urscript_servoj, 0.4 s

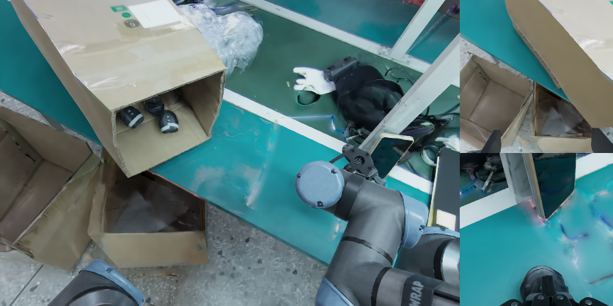R joints -36 -75 -152 -57 61 117, 330 -307 49, 27 -46 -84, -86 -50 0, 1. L joints -44 -54 -110 -85 71 42, 376 378 433, 49 2 -87, 0 -100 -3, 87. Camera 77 9 756, 46 -8 -88, -8 -100 4
servoj([-0.6364, -1.3029, -2.6581, -0.9911, 1.0581, 2.0339]) # right
rq_move(251) # right
servoj([-0.7643, -0.9381, -1.9141, -1.4753, 1.2360, 0.7392]) # left
rq_move(0) # left

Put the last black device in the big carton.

servoj([-0.6432, -1.2729, -2.6450, -1.0263, 1.0633, 2.0179]) # right
rq_move(133) # right
